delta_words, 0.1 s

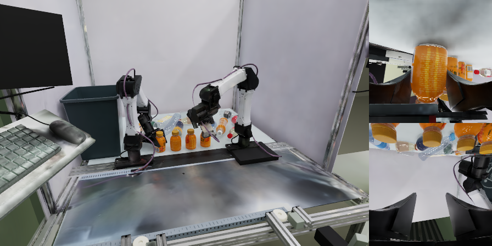R 46 384 1088, -35 59 73, -89 4 -46, 65. L -144 562 1098, 44 84 -31, 49 7 87, 63. Camera 608, -1 37 93, 100 2 0

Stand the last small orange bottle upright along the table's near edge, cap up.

R right 0 tipaway 0 open 1 L up 2 near 4 tipnear 1 open 23
